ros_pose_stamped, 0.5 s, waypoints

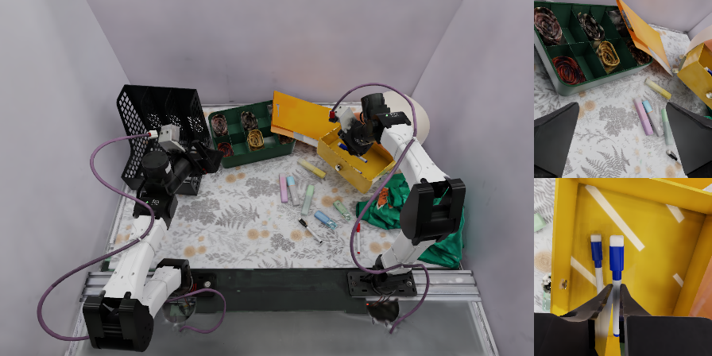R 393 -236 168, 43 28 -86, 74 -65 16, 8. L 320 211 258, 90 -39 -18, -26 -83 49, 90. Camera -185 24 955, 52 2 -86, 0 -100 -2
right_pose: {position: {x: 0.3932, y: -0.2358, z: 0.1679}, orientation: {x: -0.869, y: -0.415, z: -0.266, w: 0.036}}
right_gripper: {position: 0.0081}
left_pose: {position: {x: 0.3196, y: 0.2111, z: 0.2578}, orientation: {x: 0.768, y: 0.045, z: 0.570, w: 0.289}}
left_gripper: {position: 0.0900}

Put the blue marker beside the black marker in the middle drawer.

right_pose: {position: {x: 0.3938, y: -0.2343, z: 0.1324}, orientation: {x: -0.864, y: -0.429, z: -0.260, w: 0.049}}
right_gripper: {position: 0.0000}
left_pose: {position: {x: 0.3197, y: 0.2110, z: 0.2581}, orientation: {x: 0.768, y: 0.044, z: 0.570, w: 0.289}}
